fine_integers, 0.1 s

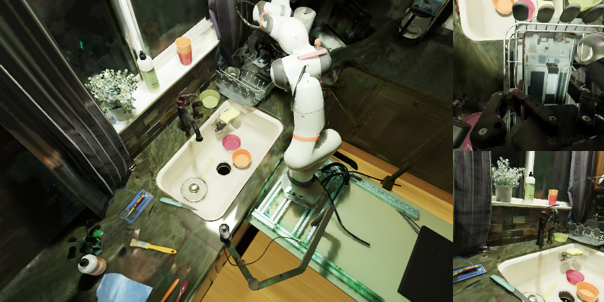R -410 -506 205, 26 0 -97, 0 -100 0, 78. Camera 652 64 1182, -41 -32 -85, -62 79 0
-41014,-50574,20531,-31138,39,-4081,7779

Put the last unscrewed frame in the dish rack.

-41993,-50506,19813,-31152,20,-4078,5548
